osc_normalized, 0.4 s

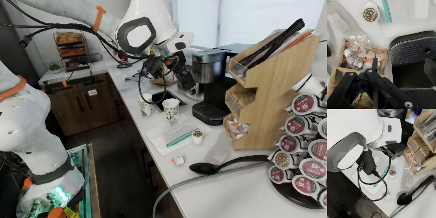R 544 -54 229, 40 -4 -91, 15 99 2, 72. Camera 225 -552 477, 33 81 -49, 90 -42 -9

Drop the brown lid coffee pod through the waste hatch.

[-0.064, -0.174, -0.300, 0.010, 0.134, -0.110, -0.63]
